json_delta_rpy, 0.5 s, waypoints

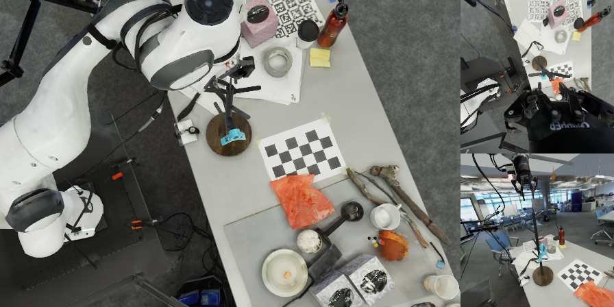R 572 69 591, 4 1 -100, 95 -30 4, 48. Camera 470 -233 1465, 6 16 -99, 92 -38 -1

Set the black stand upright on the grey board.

{"arm": {"position": {"x": 22.9, "y": 7.0, "z": 6.3}, "rotation": {"roll": -0.1, "pitch": 0.7, "yaw": -9.3}}}
